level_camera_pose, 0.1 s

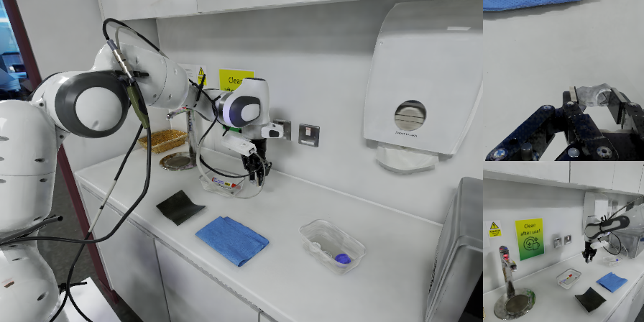R 39 462 812, 1 100 -2, -62 2 78, 37. Camera 574, -1 43 90, 100 2 0
R510616453501600498438502578037

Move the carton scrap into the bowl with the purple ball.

R516616445500600500438500578000
